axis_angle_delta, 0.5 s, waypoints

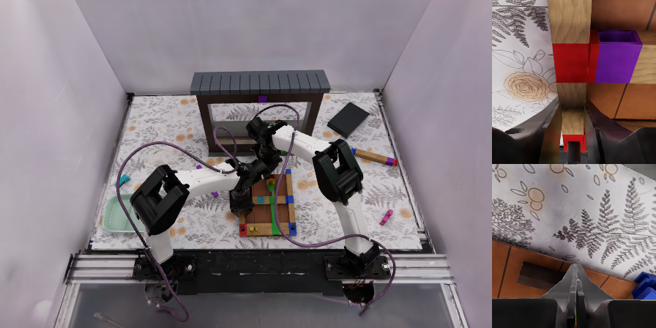R 347 -37 23, 18 8 -98, 39 -92 0, 0. L 181 59 23, 8 1 -100, 4 -100 0, 20. Camera -179 23 949, 51 2 -86, 0 -100 -2

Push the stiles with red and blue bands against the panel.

right position: -0.2 0.1 0.3; rotation: 0.63 -0.72 0.28 0.4
left position: -0.1 0.5 -0.8; rotation: 0.97 0.25 0.00 1.6; gripper: 0.0
